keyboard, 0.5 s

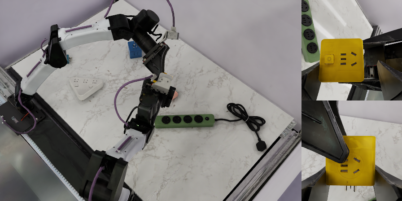R 39 949 709, 31 6 95, 94 16 -32, 60. L 42 920 736, 67 42 -61, -14 -74 -66, 82. Camera 1175, 0 83 56, 100 0 0

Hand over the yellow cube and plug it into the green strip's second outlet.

R> x42 L> r1 x1
